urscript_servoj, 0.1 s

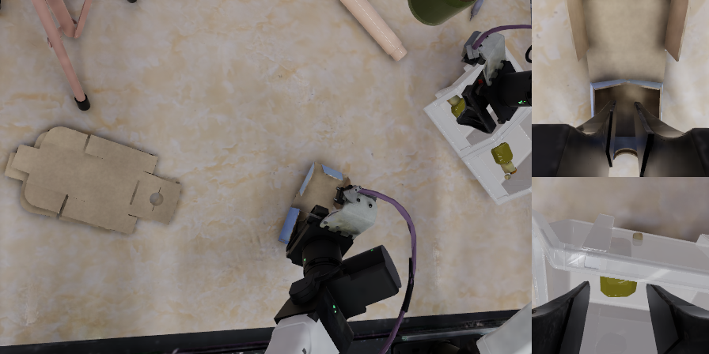R joints -9 135 117 -64 -15 -60, 475 -368 35, 17 24 -95, 78 -62 -2, 58. L joints -61 109 65 -14 -24 -32, 253 -39 22, 59 -22 -78, -37 -93 -2, 20. Camera 302 199 703, 5 -24 -97, -1 -97 24
servoj([-0.1587, 2.3481, 2.0489, -1.1221, -0.2629, -1.0422]) # right
rq_move(93) # right
servoj([-1.0701, 1.8993, 1.1335, -0.2474, -0.4271, -0.5592]) # left
rq_move(199) # left

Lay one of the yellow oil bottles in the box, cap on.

servoj([-0.1610, 2.3514, 2.0016, -1.0717, -0.2614, -1.0311]) # right
rq_move(91) # right
servoj([-1.0680, 1.8993, 1.1335, -0.2474, -0.4230, -0.5587]) # left
rq_move(200) # left
